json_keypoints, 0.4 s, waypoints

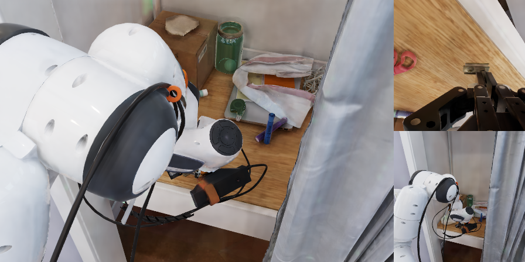R 554 92 62, 23 46 -86, -91 41 -3, 8. Camera 59 -275 877, 56 37 -74, 55 -83 0
{"arm": {"points": [526.6, 36.9, 164.7, 566.8, 85.8, 61.9, 541.4, 97.2, 61.2]}}

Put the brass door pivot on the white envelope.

{"arm": {"points": [609.2, 181.1, 193.9, 631.3, 237.5, 89.8, 611.6, 241.6, 89.8]}}
